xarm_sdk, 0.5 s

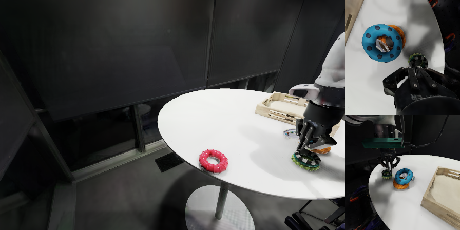R 374 20 38, 0 0 -100, -76 64 0, 11. Camera 282 555 372, 77 -42 -47, -50 -87 -4
arm.set_servo_cartesian([374.1, 19.9, 38.1, -179.9, -0.1, -130.1])
arm.set_gripper_position(108)

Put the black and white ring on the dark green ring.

arm.set_servo_cartesian([374.0, 19.9, 40.4, -179.9, 0.4, -130.2])
arm.set_gripper_position(320)
